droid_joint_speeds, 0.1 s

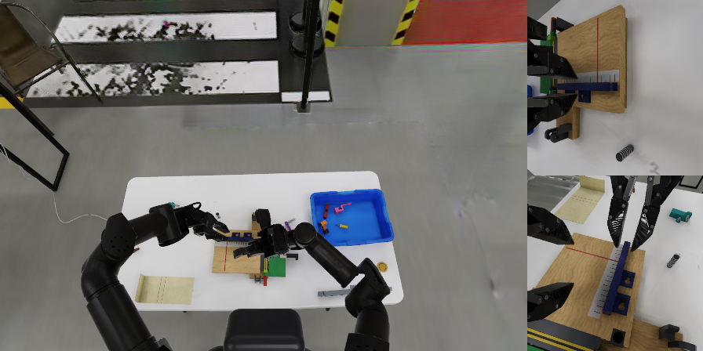R joints -48 -22 55 -81 -122 54 -46, 398 87 96, 1 57 -82, 24 -80 -55, 57. L joints 72 143 34 -83 -116 4 35, 478 157 102, -1 -50 -87, 100 -2 0, 22. Camera 55 -30 1339, 49 2 -87, 1 -100 -2

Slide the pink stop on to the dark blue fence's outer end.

[-0.12, -0.48, -0.13, -0.23, -0.02, 0.23, -0.09, 0.41, 0.00, 0.00, 0.00, 0.00, 0.00, 0.00, 0.00, 0.79]
